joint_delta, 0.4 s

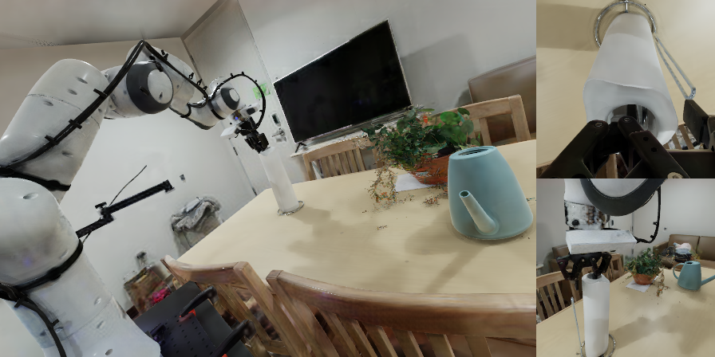R joints 16 48 22 -67 -25 123 43, 706 399 269, 21 4 -98, 7 100 5, 44. Camera 138 -547 410, 48 85 -22, 75 -52 -40

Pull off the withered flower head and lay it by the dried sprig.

R479416504465532454494499
